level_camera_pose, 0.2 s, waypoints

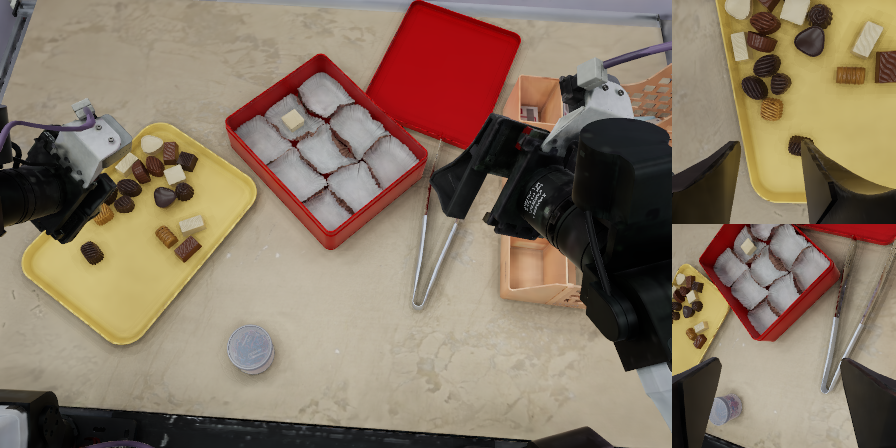R 154 545 274, -28 56 78, 90 43 2, 87. L -316 671 319, 26 77 58, 69 27 -67, 46. Camera 808, 1 92 39, 100 -1 0
R538636319472556578590543502087 L421668330526577558569527433046

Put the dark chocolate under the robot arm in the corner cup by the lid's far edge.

L415672322532577555564525428047
